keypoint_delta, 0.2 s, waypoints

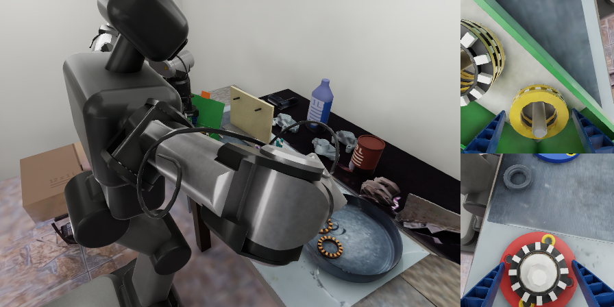R 77 631 526, -37 83 42, 74 -1 67, 77. L -195 624 955, 0 100 0, -98 0 -22, 74. Camera 659, 0 62 79, 100 0 0

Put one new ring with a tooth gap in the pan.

R500500500497500497503500503 L500504499520499503478499495
